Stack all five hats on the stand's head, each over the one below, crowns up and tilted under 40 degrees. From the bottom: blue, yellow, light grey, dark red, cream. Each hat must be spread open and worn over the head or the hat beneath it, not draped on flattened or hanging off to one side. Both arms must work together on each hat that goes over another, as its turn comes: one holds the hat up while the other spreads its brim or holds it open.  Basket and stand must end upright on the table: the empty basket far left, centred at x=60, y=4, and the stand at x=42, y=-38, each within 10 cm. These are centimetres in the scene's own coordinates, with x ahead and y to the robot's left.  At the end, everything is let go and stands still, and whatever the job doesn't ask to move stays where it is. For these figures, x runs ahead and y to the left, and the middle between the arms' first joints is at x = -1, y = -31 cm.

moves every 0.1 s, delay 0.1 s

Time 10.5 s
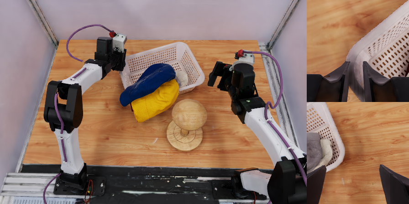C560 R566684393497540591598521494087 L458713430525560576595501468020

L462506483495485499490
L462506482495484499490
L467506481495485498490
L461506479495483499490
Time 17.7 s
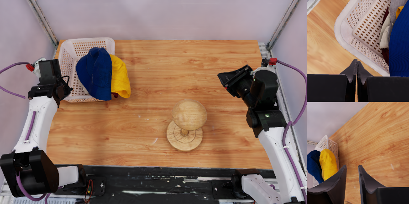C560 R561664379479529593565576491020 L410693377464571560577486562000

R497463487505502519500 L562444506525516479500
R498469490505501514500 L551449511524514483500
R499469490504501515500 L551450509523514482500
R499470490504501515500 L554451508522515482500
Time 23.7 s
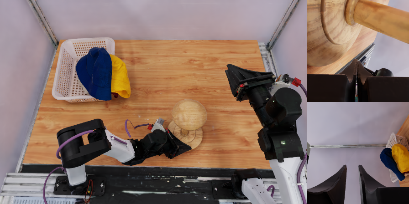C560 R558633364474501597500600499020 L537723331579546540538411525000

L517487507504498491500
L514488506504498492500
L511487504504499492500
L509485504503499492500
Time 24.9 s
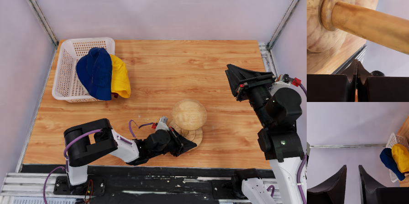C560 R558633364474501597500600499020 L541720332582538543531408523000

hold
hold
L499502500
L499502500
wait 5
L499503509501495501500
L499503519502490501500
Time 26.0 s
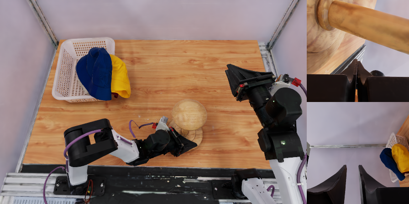C560 R558633364474501597500600499020 L541720333582538544530407522000

L499504528502485502500
L499503533503483501500
L497503537502482501500
L495504539502482501500
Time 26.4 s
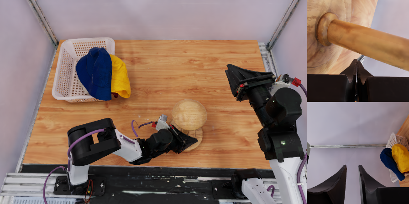C560 R558633364474501597500600499020 L543721339575537555529407522000

L494504544501484501500
L493503551500486501500
L492502558499490501500
L490502562499492501500
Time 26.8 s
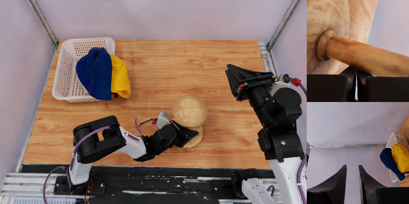C560 R558633364474501597500600499020 L544721350569536563527407523000

L491503548499495501500
L493505542
L495506539
L496506533
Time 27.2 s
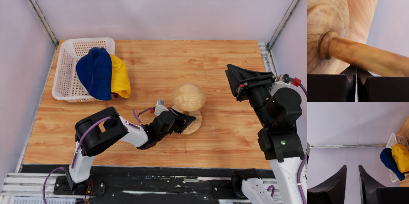C560 R558633364474501597500600499020 L543721364567536566526407524000

L494504541
L493503544
L495503537
L493503540
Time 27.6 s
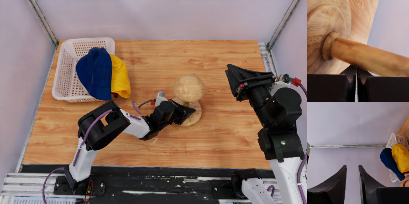C560 R558633364474501597500600499020 L543721376566536566526407525000

L493504537
L494504535
L493503528
L492503524
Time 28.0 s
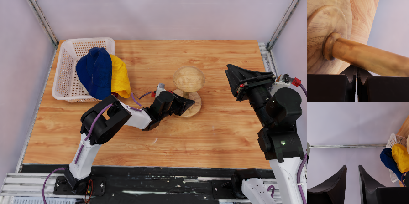C560 R558633364474501597500600499020 L543721384567536565526407525000

L493503521
L494502522
L493502522
L492501521
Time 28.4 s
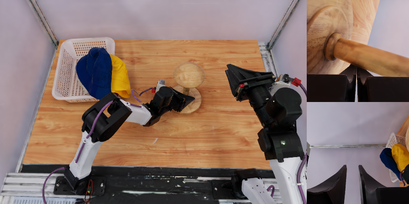C560 R558633364474501597500600499020 L543722389567537565527407525000

L492501519
L492501519
L492501519
L492501518
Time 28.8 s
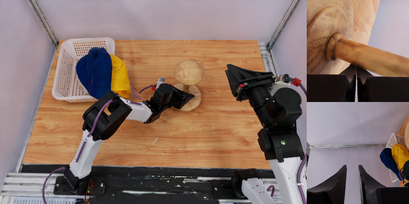C560 R558633364474501597500600499020 L543722391567537564527407525000

L491501515
L491501512
L491500511
L491500511
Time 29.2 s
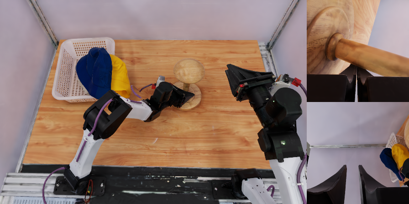C560 R558633364474501597500600499020 L543722393567537564527407525000

L491500511
L492500510
L494500508
L498500504
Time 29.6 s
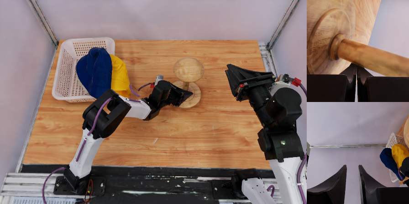C560 R558633364474501597500600499020 L541722395567537565527407526000

hold
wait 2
R498501500 L493492489
R496501499 L485484479
R496501499 L482483476
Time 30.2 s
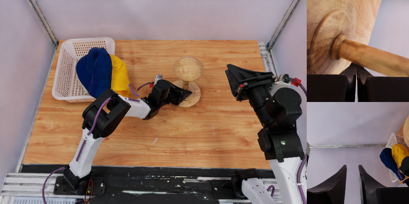C560 R558633364473501596500600499020 L540723395565539565528408527000

R497502499 L477470472
R498503500 L477459472502500497500
R498503500 L476462472502500497500
R498504501 L472463473501499498500
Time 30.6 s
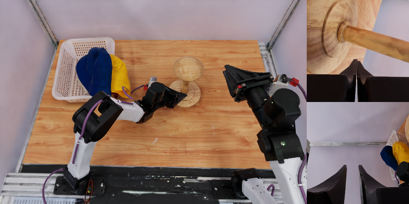C560 R556633363472500596500600500020 L533717389564538566527408527000

R499505501 L470467475500498499500
R500506501 L465471475499497500500
R499506501 L463471475498497500500
R499505501 L462472475498497500500
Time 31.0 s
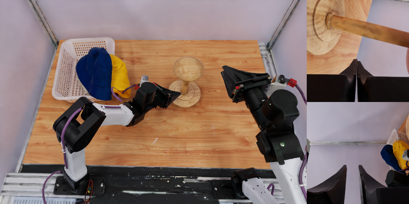C560 R555633362472500596499600500020 L525706384563535569525406525000

R499505501 L462475474497497501500
R500504502 L472487478496498501500
R498506501 L473490477496498501500
R495508501 L471492476495498502500
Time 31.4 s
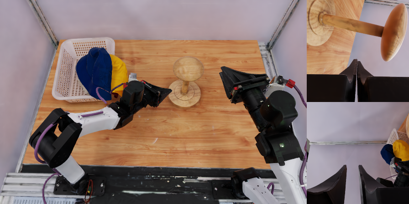C560 R554633362472500596499600500020 L516694381561532573522405524000

R492509501 L464491473494498502500
R496508502 L471490478496498501500
R492510502500503499500 L472488479496498501500
R486514501500504499500 L472494477495498502500
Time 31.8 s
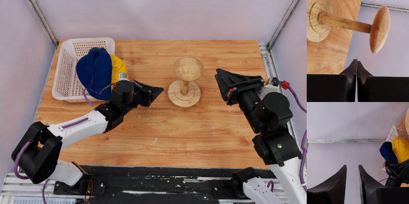C560 R550635361471501596500600499020 L507685377558531576520405523000

R478518499500503498500 L466495474494497503500
R487514501500504498500 L472498477495498502500
R487515504501507498500 L473495479496497501518
R483518505502508497500 L473499481495496501518
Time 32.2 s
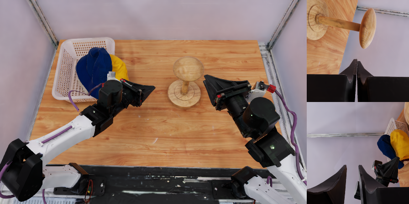C560 R542639359467501595500600499020 L499677374555530578519405523001

R471526503501506497500 L467497480494495502516
R478524504500506496500 L473499482495496501500
R481521506501508497500 L473496483496495500500
R480518505502508497500 L474495485497494500500
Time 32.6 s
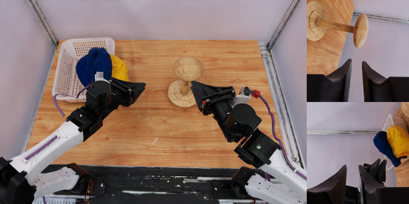C560 R533646358467502594502600499020 L490671371550529581517404523017

R473521503502507497500 L469490486497493499500
R478520503501506497500 L475490488498494499500
R480521503501506497500 L475486489499494498500
R479520502502507497500 L476482489499494498500
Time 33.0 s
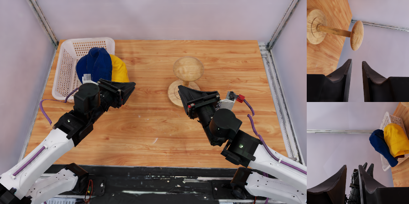C560 R523653358468503595505600499020 L482666368544528585515404524017

R472521500502506498500 L471476488500492497500
R477518500502504498500 L477478489501494497500
R478520502502505497500 L477477489501494497500
R477524503502505496500 L476481490500494498500
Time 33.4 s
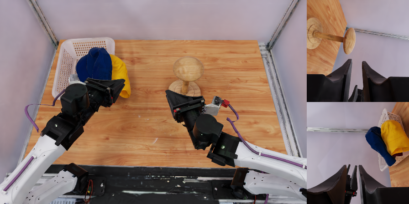C560 R512660357470503595508600499020 L473657366537524590511403521017

R471521501503505498500 L471478489500492497500
R477520501502504497500 L478482489500495497500
R478520502502504497500 L478479488501495497500
R478517503503505499500 L477480489500495497500
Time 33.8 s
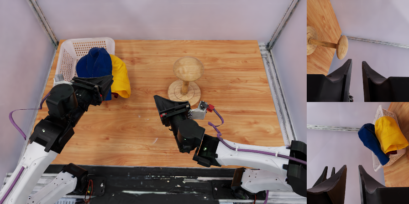C560 R503667357471502596510599501020 L464649364529520594507402519017

R470521503503504498500 L473477489500494497500
R475518503502504497500 L481483489500496497500
R474511503503504499500 L483483488500497497500
R473504504504504502500 L484483487500498497500
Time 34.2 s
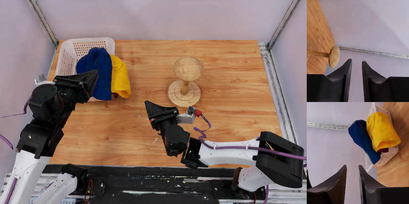C560 R495676358473502596515599502020 L454641363519516597504401516017

R465509504504504501500 L477478488501496496500
R472512503503503499500 L484481488501498496500
R473512503503503499500 L497490489500503497500
R472511503503503499500 L509501492498506497500
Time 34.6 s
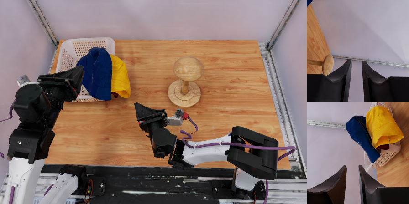C560 R486681358474500597515599504020 L446634362509514599501401513017

R465515504503504499500 L511506494497507498500
R471514502502503498500 L510504495498506498500
R472517502502503497500 L509503495499506498500
R472516502502503497500 L509502495499505498500
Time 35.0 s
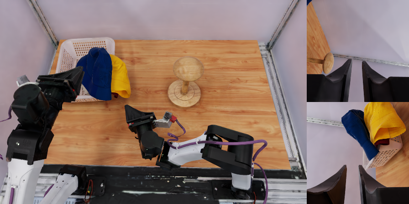C560 R476687359475498597515599506020 L446635361512515598501401515017

R466518503502503497500 L507502496499504498500
R471519501502502496500 L505502497499503498500
R476518501501502496500 L503501498
R480514501501503496500 L503501499
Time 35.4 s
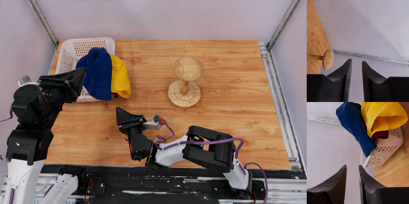C560 R467692359476496597516598508020 L448635360515515598499401516017

R480511502501503497500
R482512501501502496500
R485513500501501496500
R488512500500501495500 L499502500
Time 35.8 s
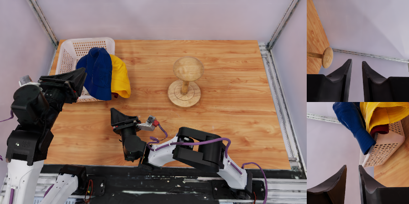C560 R462694360477494597516598509020 L448635360516515598499401516017

R489511500500501496500 L499501500
R489510499500501496500 L499502501
R488511499500501496500 L499502501
R488512499500501495500 L499502501
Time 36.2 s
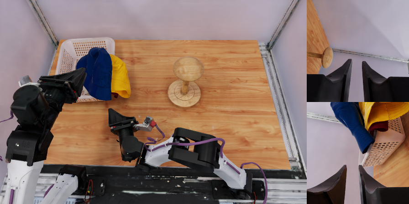C560 R459696360478494597516598510020 L448635360516515598499401515017

R491510499500501495500 L499502501
R494508499500501495500 L499502501
R496506499500501496500 L499502501
R496506499500501496500 L500502501
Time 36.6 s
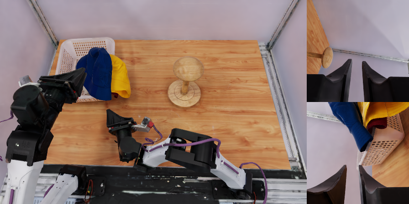C560 R458697360478494597517598510020 L448635360516515598499401515017

R496507499499501496500 L500502501
R496507499499501496500 L500502501
R497507499499501496500 L500502501
R498507499499500496500 L500502501
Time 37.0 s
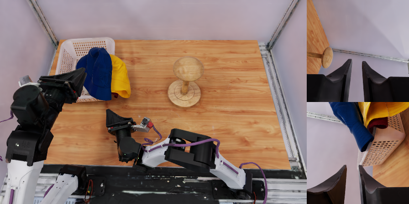C560 R457697360479493597517598510020 L448635360516515598499401515017

R499507500499500496500 L500502501
R500505501 L500502501
R500503501 L500502501
L500502501
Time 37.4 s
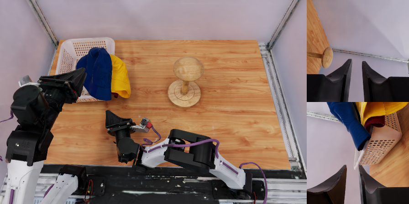C560 R457698360479495598520598510020 L448635360516515598499401515017

hold
hold
R491503507503501500500
R484506512505502500500
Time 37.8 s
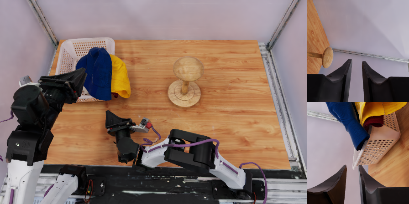C560 R456699360479495598521597509020 L448635360516515598499401516017

R480508516506503499500
R488505511505503500500
R493498511505503501500
R495492512505503503500
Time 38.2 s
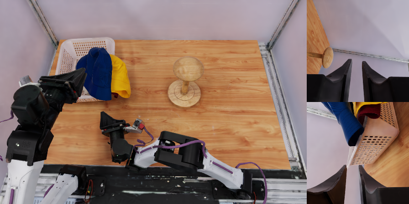C560 R450705362480493598525596513020 L448635360516515598499401516017

R495492514505503503500
R497496514505503502500
R498498513504503501500
R498497512504502501500
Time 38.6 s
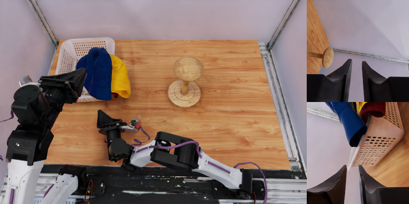C560 R447705364481489598525596516020 L448635360516516598499401516017

R497496511504502502500
R497495511504502502500
R499495509503502502500
R502495508502501502500
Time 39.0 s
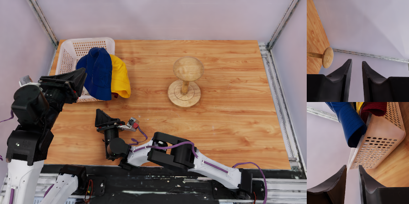C560 R445705366483487598526595518020 L448635360516516598499401516017

R504494506
R504493506502501503500
R504493506502501503500
R504493506502501503500
